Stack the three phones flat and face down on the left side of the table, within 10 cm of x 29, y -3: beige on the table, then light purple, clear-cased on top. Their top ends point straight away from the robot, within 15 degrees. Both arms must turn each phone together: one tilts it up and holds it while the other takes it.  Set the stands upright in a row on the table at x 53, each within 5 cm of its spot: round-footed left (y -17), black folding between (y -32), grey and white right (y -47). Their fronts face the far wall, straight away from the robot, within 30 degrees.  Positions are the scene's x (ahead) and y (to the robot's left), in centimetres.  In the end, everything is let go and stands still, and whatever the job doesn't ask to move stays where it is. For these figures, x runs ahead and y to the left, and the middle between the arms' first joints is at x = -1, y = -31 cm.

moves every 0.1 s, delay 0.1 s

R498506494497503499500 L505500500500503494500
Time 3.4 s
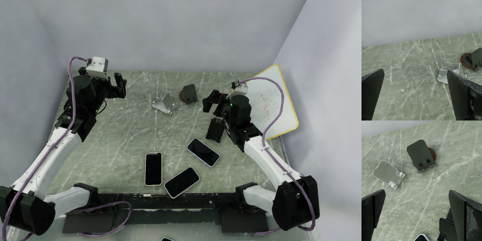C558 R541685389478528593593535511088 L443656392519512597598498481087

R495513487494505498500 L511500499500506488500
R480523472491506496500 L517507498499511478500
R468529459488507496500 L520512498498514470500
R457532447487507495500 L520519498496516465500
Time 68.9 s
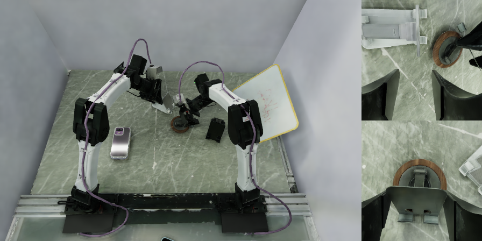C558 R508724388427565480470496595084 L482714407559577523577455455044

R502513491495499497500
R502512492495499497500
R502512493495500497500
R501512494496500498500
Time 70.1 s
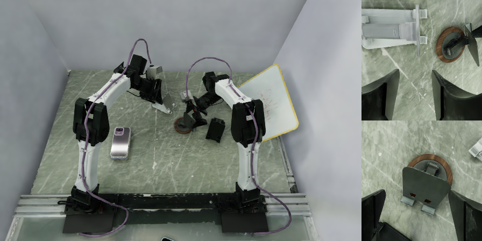C558 R521719386428565477478510597084 L482714407559577523577455455044

R556466489478530504474
R559466487478532506483
R558471486478533507476
R555477488478533508487
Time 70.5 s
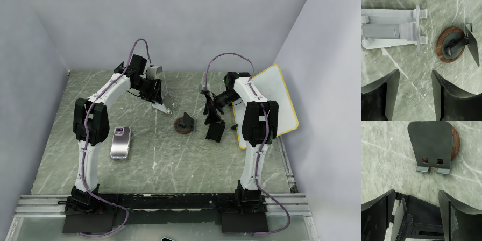C558 R540714385422561486507530595055 L482714407559577524577455455044

R541485491481529508489
R528489493485525508500
R510490494491517506500
R499489497496510504500
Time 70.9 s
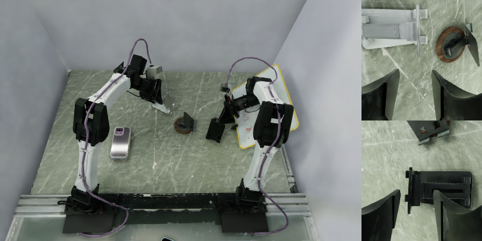C558 R552715381417556496529549582045 L482714407559577524577455455044

R495487501501506503500
R496486504503504503500
R496487503504503503500
R497486503504502503500
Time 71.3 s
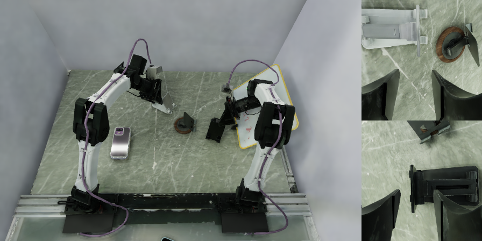C558 R552715381417555497531551580045 L482714407559577524577455455044

R497487503504502503500
R497486502504502503500
R497488502504502502500
R498491501503501502500
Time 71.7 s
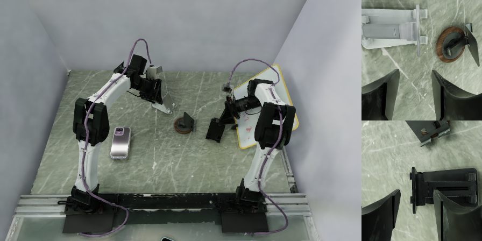C558 R551712381416554499531550581045 L482714407559577524577455455044

R500496501
hold
R501503501
R501504500
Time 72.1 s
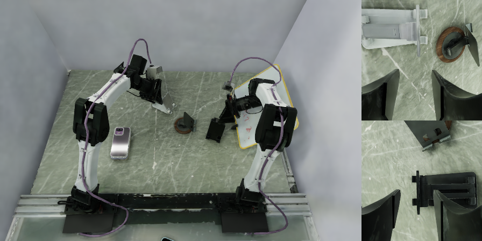C558 R551710381415553501531548582045 L482714407559577524577455455044

R501503500
R501503500
R501503500
R501503500
R501503500
R501503500
R501503500 L501494497502505500500
R501503500 L503488494504511500500
L510478491511520499500
L517469488516528497500
L527467484521535495512
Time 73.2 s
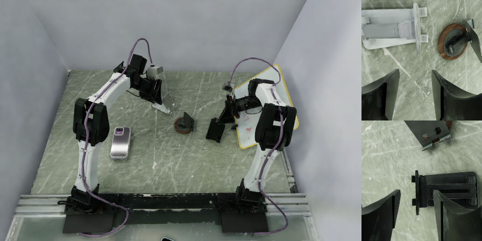C558 R551711381415553500531549581045 L482713407560577522573459445044

L535467479523539494512
L539472475525541493521
L539477473525541492513
L537485472525541492521
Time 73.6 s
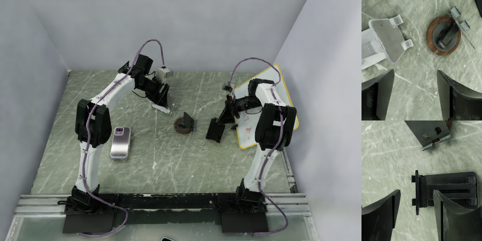C558 R551711381415553500531549581045 L491710401568572514548470417067

L536493473525541492513
L535501476525540492515
L535505477524539492507
L533509481521534492506
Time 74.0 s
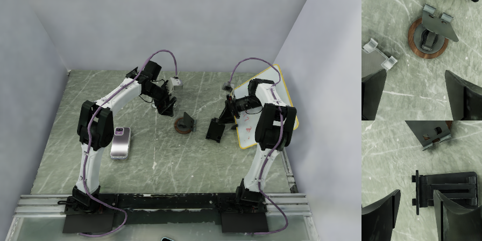C558 R551711381415553500530549581045 L499713394573568502515487402085

L531512484517529493500
L525514487510521494500
L519516489504514496500
L513516491500509497500
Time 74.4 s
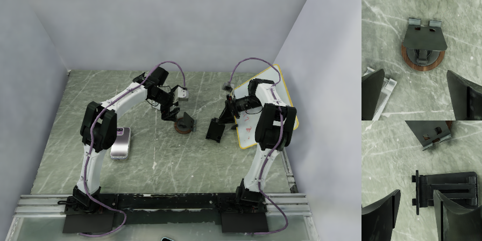C558 R551711381415553500530549581045 L506714391575566497494502400086

L509515492497506498500
L507513492497505498500
L507510492497504498500
L507509492497504498500
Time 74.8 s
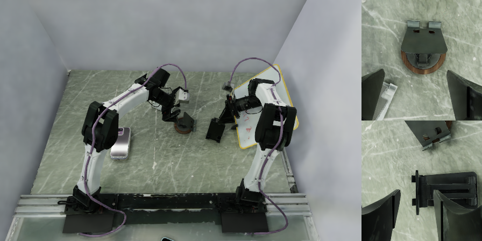C558 R551711381415553500531549582045 L506716391575566496492503400086

L507508492496504498500
L507507493497504498500
L505506495497503499500
L502502497
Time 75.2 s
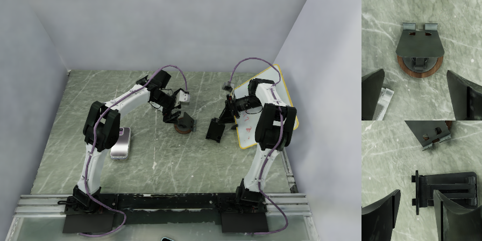C558 R551711381415553500531549582045 L508719389576565492489500401086

L501497500
L500494501
L500495501
L499496501
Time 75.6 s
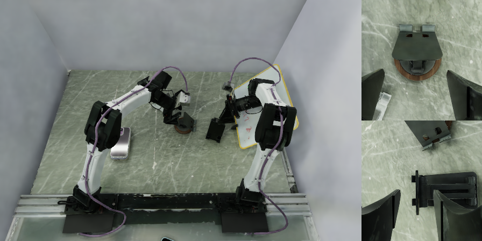C558 R551711381415553500531549582045 L509719389576564491488500401086

L499497500
L498498500
hold
hold
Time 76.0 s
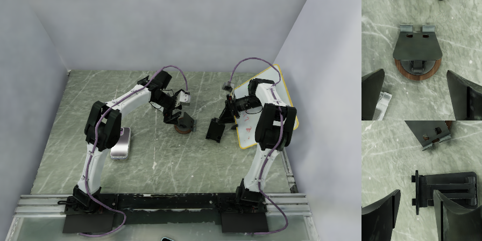C558 R551711381415553500531549582045 L508719388576564490488499401086

hold
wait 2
L503500503501497499500
L507501504502495499500
L515506503502495499500
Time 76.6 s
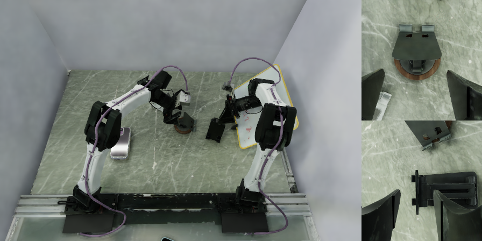C558 R551711381415553500531549582045 L509719389576564491489499401086

L521512500502494500500
R500496504499506497500 L524517498501495500500
R502492508498512495500 L524524497500496501500
R502484509499522492500 L517525499500497502500
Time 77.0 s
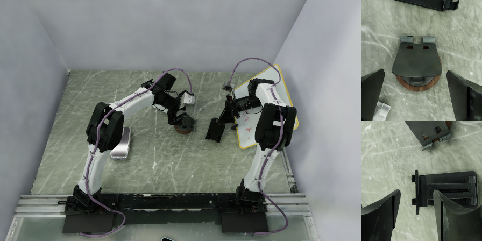C558 R551712382416554501534550580045 L516719387578562492490501401086

R503475507500530489500 L510526501499497503500
R501473501502536487505 L503522503499496503500
R500474502503540485505 L501516504499496503500
R499485500502542485513 L500512504500496502500
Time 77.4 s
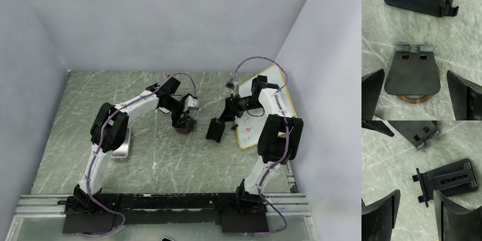C558 R552704380427564523560544567049 L518723386577563492490500401086

R501493500501544485509 L500512504500497502500
R503501500502546485516 L500512504500497502500
R505504499503547485510 L500512503500497503500
R506505499504547485516 L500512503500497502464
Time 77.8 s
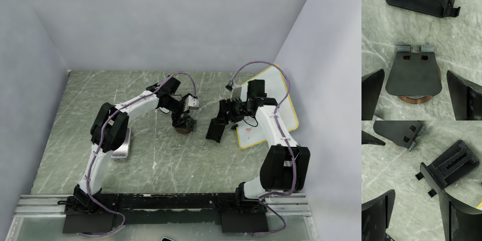C558 R550703374451575544586532541066 L518724387577563493491500400086

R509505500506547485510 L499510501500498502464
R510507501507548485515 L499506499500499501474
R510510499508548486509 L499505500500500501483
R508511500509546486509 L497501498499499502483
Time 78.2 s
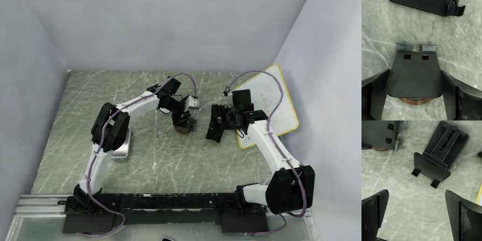C558 R548706369482581556598516508083 L518725387577564494493499400068

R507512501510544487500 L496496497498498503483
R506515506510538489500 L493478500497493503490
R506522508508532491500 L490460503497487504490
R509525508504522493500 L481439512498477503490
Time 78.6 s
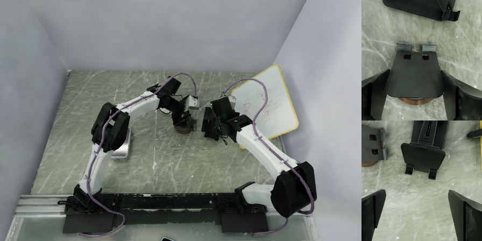C558 R546710367509579561598505480086 L519725388576564495496498400068

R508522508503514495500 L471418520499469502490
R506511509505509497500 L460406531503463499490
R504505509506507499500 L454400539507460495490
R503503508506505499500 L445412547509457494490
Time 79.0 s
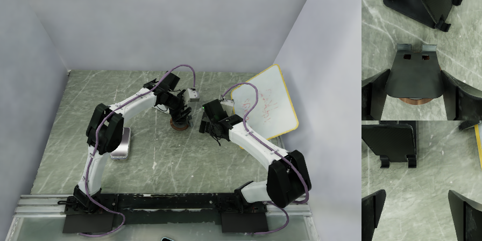C558 R547714368517580558596500472086 L511712392570570514524495403068

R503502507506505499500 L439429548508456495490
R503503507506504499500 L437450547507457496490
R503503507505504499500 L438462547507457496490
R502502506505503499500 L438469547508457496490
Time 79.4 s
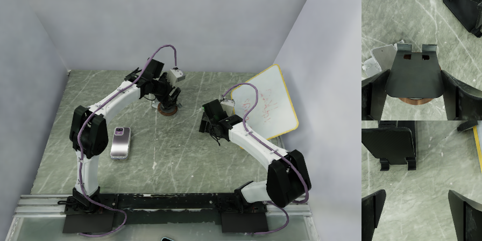C558 R548715368519579559595500470086 L495701405560569541560496420068

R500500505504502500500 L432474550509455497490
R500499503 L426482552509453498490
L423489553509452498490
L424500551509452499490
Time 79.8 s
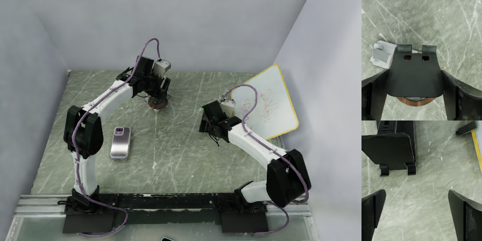C558 R548715370520576561595501468086 L479703416540568561585496448068

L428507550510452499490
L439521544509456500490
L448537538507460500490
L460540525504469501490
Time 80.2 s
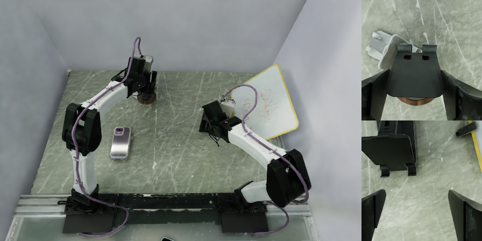C558 R548715370520576561595501468086 L465710426515565574598497483068

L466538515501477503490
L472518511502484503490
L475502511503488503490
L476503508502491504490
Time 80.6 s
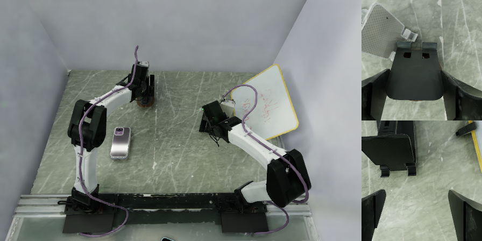C558 R548715370520576561595501468086 L462719428505566575600496496068

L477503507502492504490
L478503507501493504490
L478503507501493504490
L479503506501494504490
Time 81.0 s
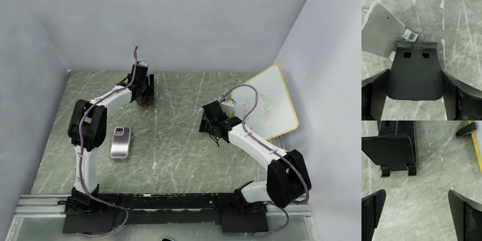C558 R548715370520576562595502468086 L461719429504565576600497498068

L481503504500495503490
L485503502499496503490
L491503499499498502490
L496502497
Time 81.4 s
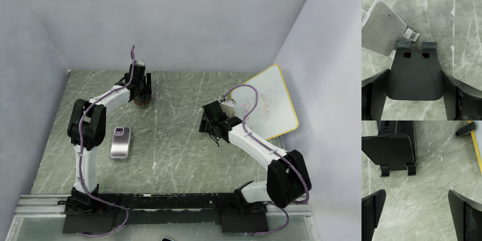C558 R548715370520576561595501468086 L457719431499564577600498503068

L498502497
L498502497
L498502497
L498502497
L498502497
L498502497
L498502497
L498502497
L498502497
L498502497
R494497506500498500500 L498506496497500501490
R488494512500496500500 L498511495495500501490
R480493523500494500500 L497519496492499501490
